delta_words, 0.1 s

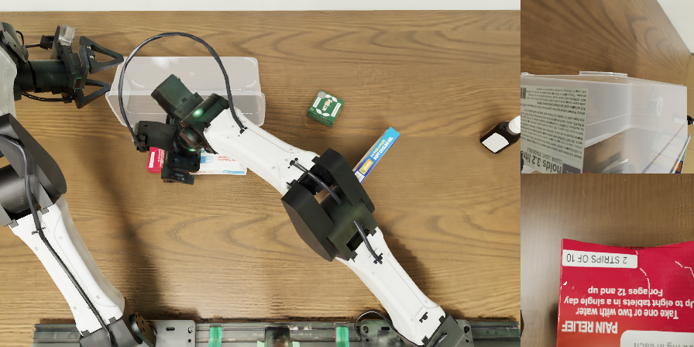R -190 759 295, -52 85 -3, 0 3 100, 92. L -300 665 442, 76 52 39, 52 -85 12, 94. Camera 787, 0 95 33, 100 0 0

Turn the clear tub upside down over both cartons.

R left 4 up 77 away 5 tipnear 1 cw 11 tipleft 5 L right 0 tipaway 0 open 1
